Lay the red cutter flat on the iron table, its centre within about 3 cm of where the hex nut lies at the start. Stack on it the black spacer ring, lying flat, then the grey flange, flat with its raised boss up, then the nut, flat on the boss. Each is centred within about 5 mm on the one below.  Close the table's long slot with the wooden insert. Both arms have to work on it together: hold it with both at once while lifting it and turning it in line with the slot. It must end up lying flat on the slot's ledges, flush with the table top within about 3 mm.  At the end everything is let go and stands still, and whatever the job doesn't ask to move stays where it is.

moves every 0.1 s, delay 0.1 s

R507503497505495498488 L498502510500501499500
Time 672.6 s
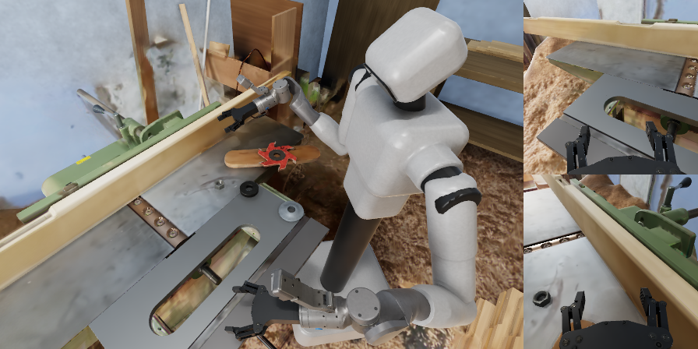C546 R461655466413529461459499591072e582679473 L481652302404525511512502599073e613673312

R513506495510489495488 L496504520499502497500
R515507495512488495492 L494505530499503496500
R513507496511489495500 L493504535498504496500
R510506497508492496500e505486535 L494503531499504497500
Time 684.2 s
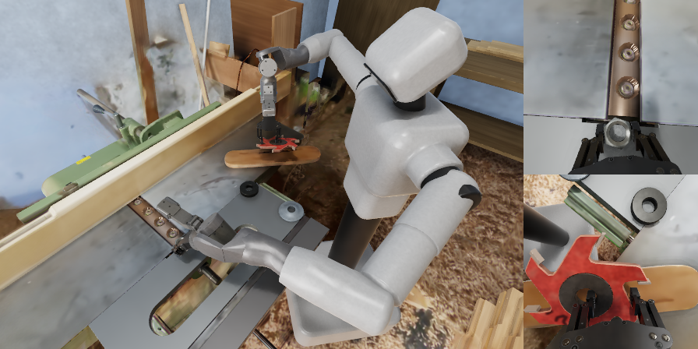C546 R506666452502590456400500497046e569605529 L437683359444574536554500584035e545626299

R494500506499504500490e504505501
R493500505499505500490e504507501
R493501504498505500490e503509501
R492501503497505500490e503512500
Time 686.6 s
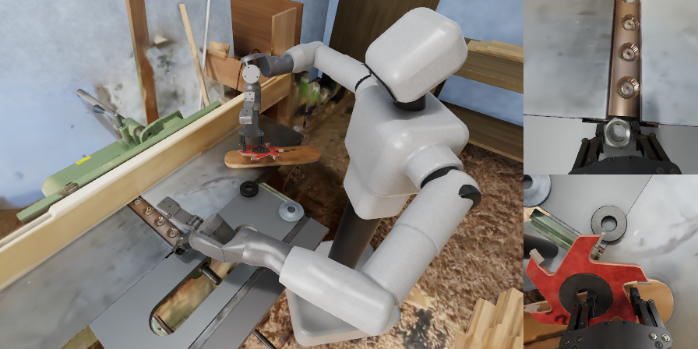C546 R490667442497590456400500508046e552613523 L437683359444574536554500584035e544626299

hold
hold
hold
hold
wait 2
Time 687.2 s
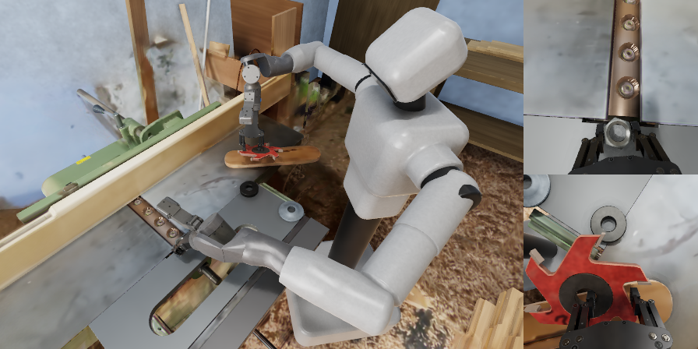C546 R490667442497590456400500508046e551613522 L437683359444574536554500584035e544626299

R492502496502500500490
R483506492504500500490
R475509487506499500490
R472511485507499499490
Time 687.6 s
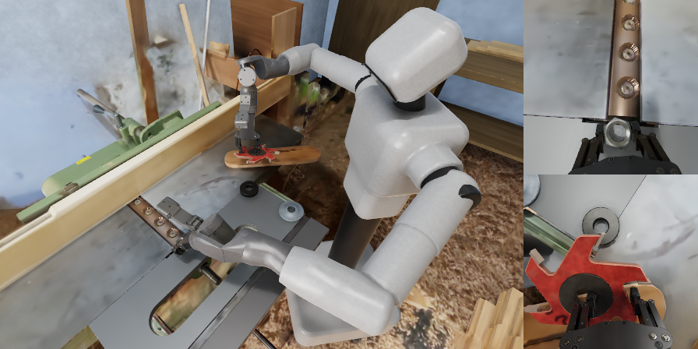C546 R485669440497592461400499508046e546614520 L437683359444574536554500584035e544626299

R476508486505499499490e471490479
R476508487505499499490e472485478
R470509488508500500490
R470509487508500501490
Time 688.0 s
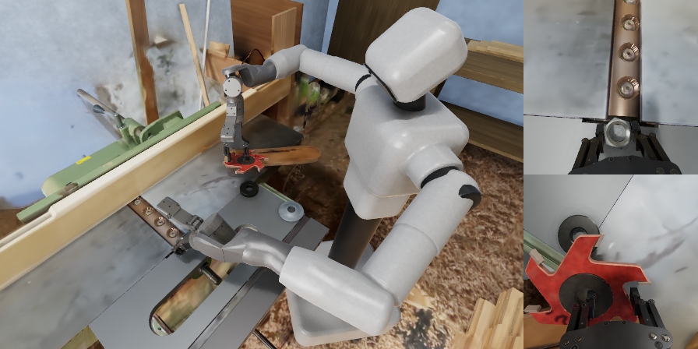C546 R475673435498595469400500506046e533612510 L437683359444574536554500584035e544626299

R473510485507499500490
R471511486507499499490e473484465
R472510487507500499490e476481465
R474506492507500501490
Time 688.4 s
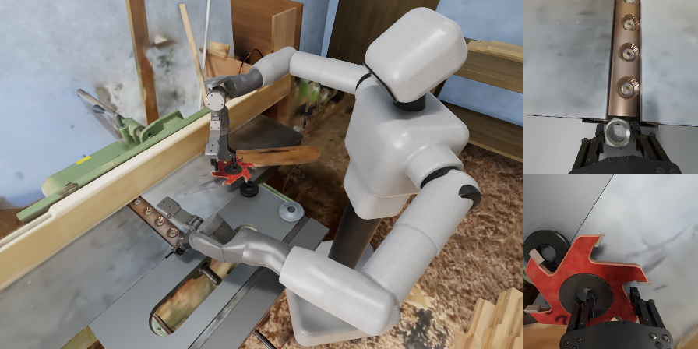C546 R464678428500598478400501505046e522609497 L437683359444574536554500584035e544626299

R479505493505500501490
R484505494504500500490
R487503495503500500490e492487480
R489502497503500500490e494484482
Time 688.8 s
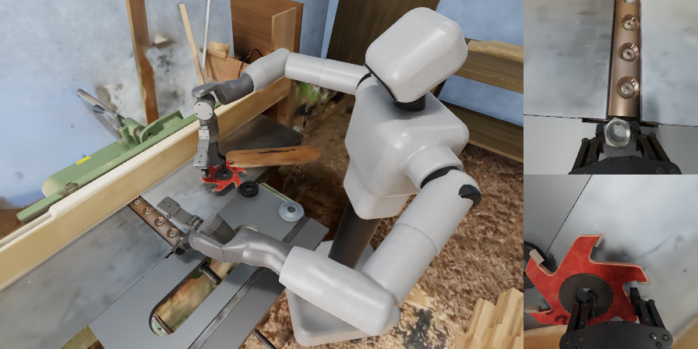C546 R456681424500599484400500504046e516606486 L437683359444574536554500584035e544626299

R490500501503500501490
R491501501
R493501499502501500490
R493502499e497490487
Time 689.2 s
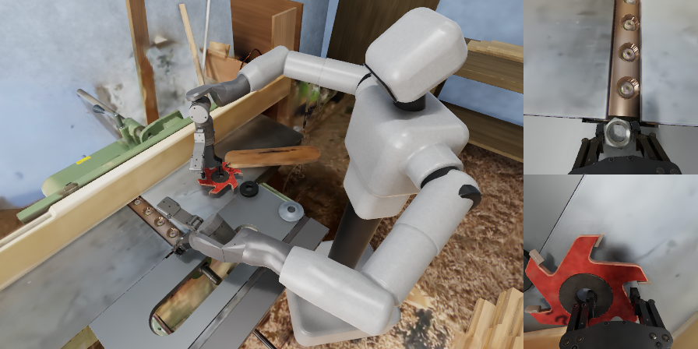C546 R453681423499599487400500504046e514603481 L437683359444574536554500584035e544626299

R494502499e497488488
R491500502503500502490
R492499502
R496499502
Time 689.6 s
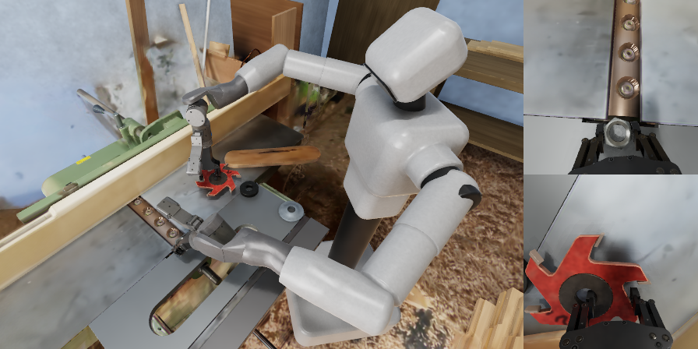C546 R451683422500599489400500504046e513600477 L437683359444574536554500584035e544626299

R497499503
R498499503
R498499503
R498499503
R498499503
R499499502
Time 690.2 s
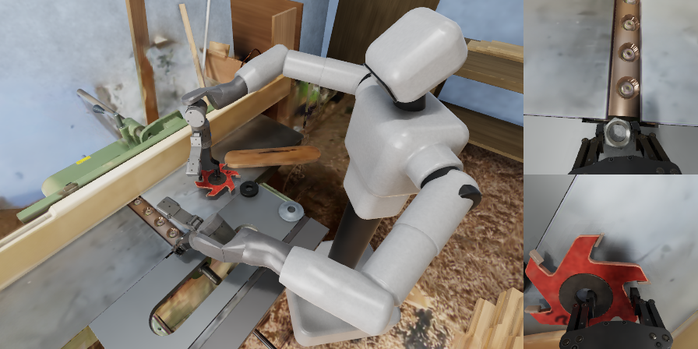C546 R450682422499599490400500504046e513600476 L437683359444574536554500584035e544626299

hold
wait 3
R496505497
R493508495
R495508496
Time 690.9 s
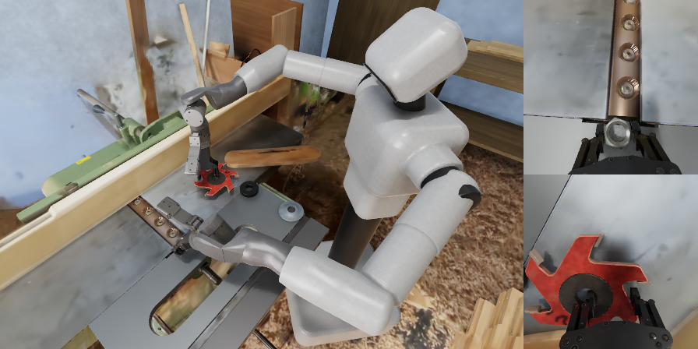C546 R449683422499599490400499504046e513600475 L437683359444574536554500584035e544626299

R497508497500500499490
R497509498e498498489
R499509498e498496490
R497504500
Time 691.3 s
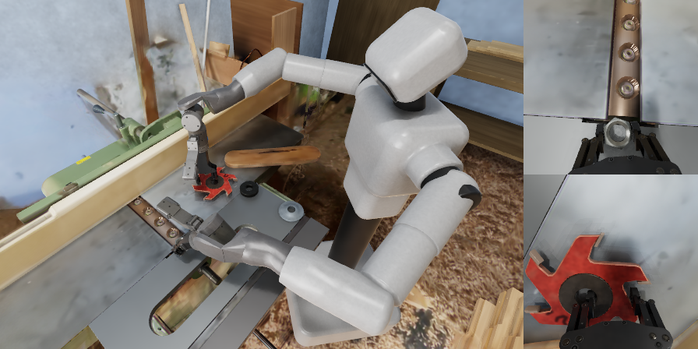C546 R448686421500599489400501504046e512601472 L437683359444574536554500584035e544626299

R497503500
R499505498
R501508498
R501506498
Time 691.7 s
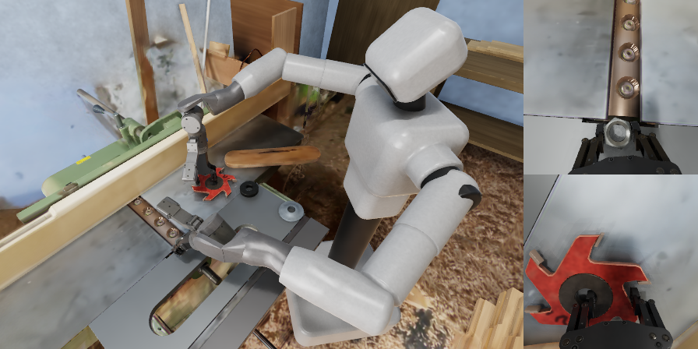C546 R447688421499600490400500504046e512601471 L437683359444574536554500584035e544626299

R501504498e500496495
R500503498e500494494
R498500501501499500514
R498500501500500500512
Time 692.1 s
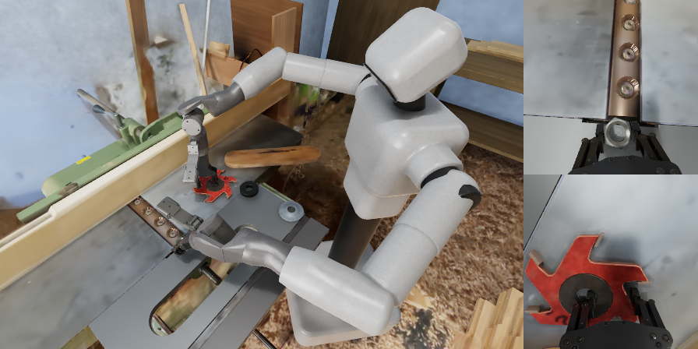C546 R448689421500599490400501504047e512600470 L437683359444574536554500584035e544626299

R499501500500500500510
R501504500
R501504500
R501503500
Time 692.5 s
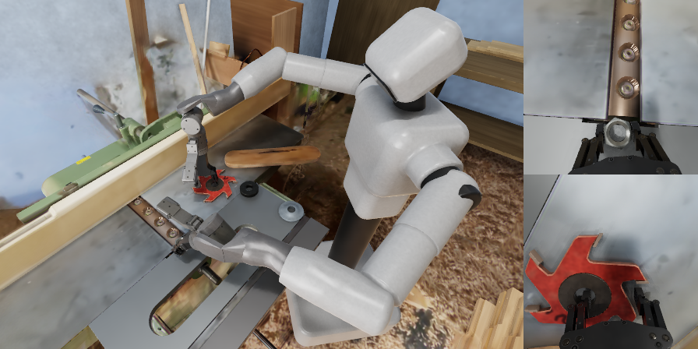C546 R447689421500599489400500504057e511600469 L437683359444574536554500584035e544626299

R501502501
hold
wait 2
R501489500
R501477500
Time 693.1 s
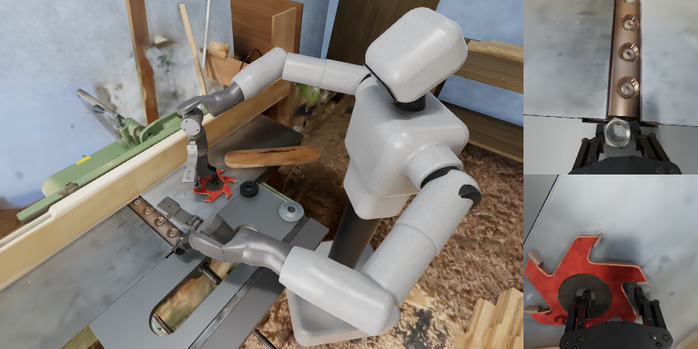C546 R448688421501599490400501504057e512599470 L437683359444574536554500584035e544626299

R512474498501502501480
R525478497502504501480
R527483495502503500487
R528488494502503500500e507482510
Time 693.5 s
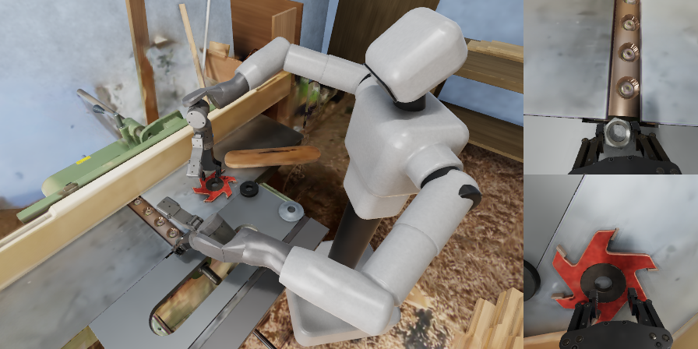C546 R455680420500600493400500509038e514593475 L437683359444574536554500584035e544626299

R532494494502504500500e507485511
R535496497504504500500
R522497497502502500500
R519497495501502500500
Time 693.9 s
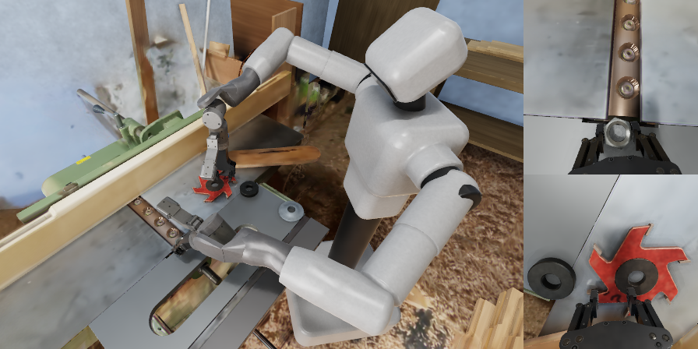C546 R467679419500600496401500514038e516589479 L437683359444574536554500584035e544626299

R520497497501504500500
R522497495501502499500
R517498496e503490500
R514498496501501500500e503488498
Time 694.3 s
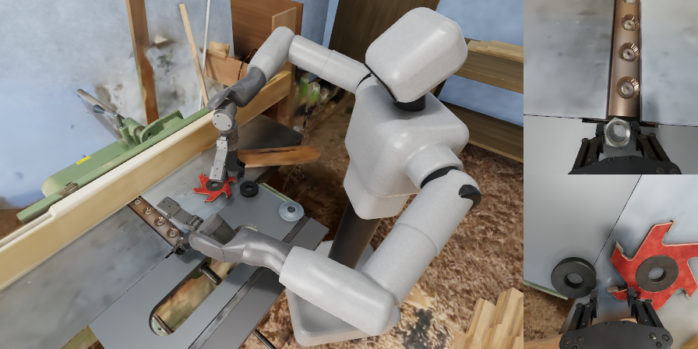C546 R476678417501600497402502518038e517588481 L437683359444574536554500584035e544626299

R507497500
R507498499501501500500
R506499499
R506499498e503488496
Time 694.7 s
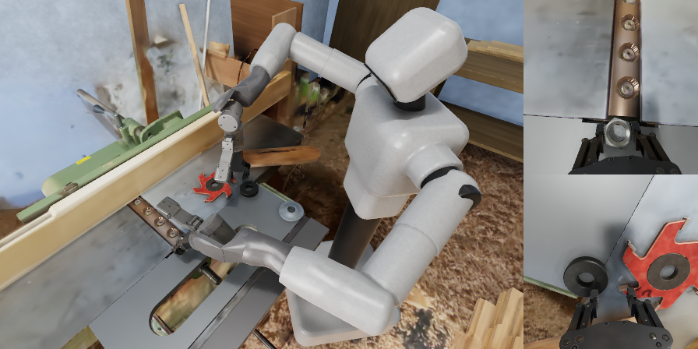C546 R478678417500600499402501520038e518585481 L437683359444574536554500584035e544626299

R507499498500501500500e504484494
R504497501
R505498500501501501500
R504499500
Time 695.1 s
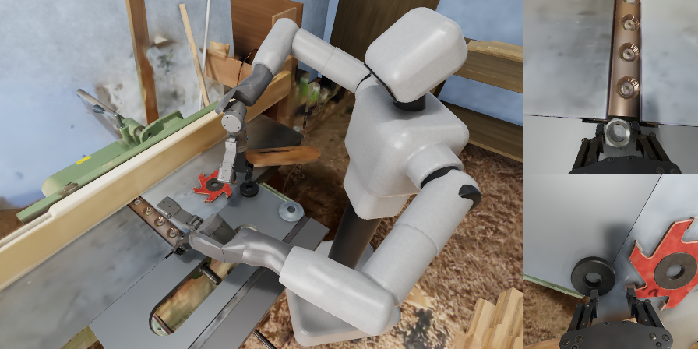C546 R481678416500600500402500521038e519582479 L437683359444574536554500584035e544626299

R502499499e502489494
Re502489493
R497498502
hold
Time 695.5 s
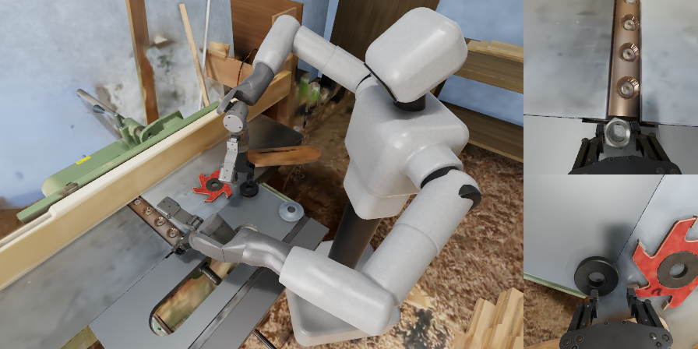C546 R482678416501600499402501522038e519580479 L437683359444574536554500584035e544626299

hold
hold
hold
R502509498
R502516498
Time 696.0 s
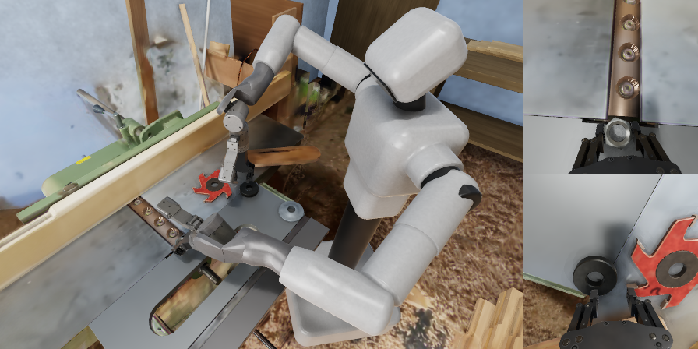C546 R481679416500600500402500522038e519580478 L437683359444574536554500584035e544626299

R503516499e498498491
R502513499e499493489
R498510503
R500510502
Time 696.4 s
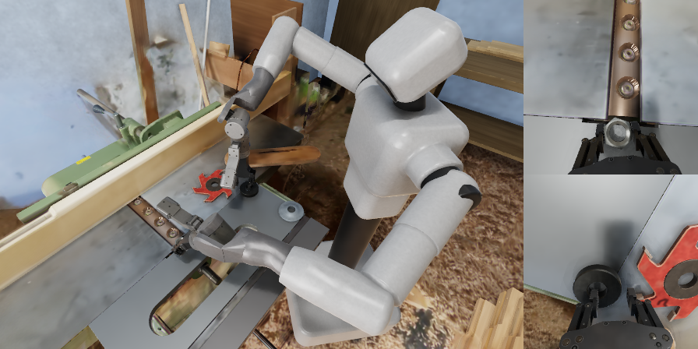C546 R482684415500600499402500522038e518580476 L437683359444574536554500584035e544626299

R500507501
R500506500e500496492
R500507500e500495491
R498506502
